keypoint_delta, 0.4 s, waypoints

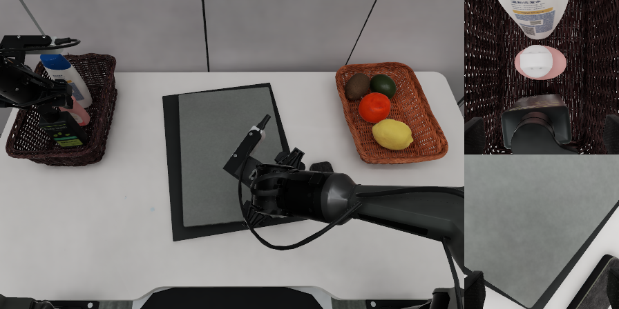R 81 591 254, 11 91 40, 56 -39 73, 86. L -389 532 423, 0 95 32, 100 -1 2, 84. Camera 688, 0 87 49, 100 0 0

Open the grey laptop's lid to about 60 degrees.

R480506487512504505497481524 L500481497504501497496501497
